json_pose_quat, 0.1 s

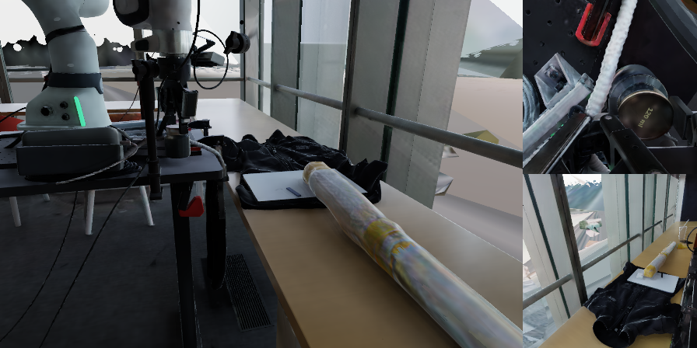R 246 -199 191, 0 1 -100, 50 -87 -1, 49. Camera 243 -1041 357, 23 92 -32, 97 -24 1
{"arm": {"position": [0.246, -0.199, 0.191], "rotation": [0.004, -0.966, -0.260, 0.001], "gripper": 0.049}}

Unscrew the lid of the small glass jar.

{"arm": {"position": [0.247, -0.201, 0.189], "rotation": [0.004, -0.971, -0.238, 0.001], "gripper": 0.009}}
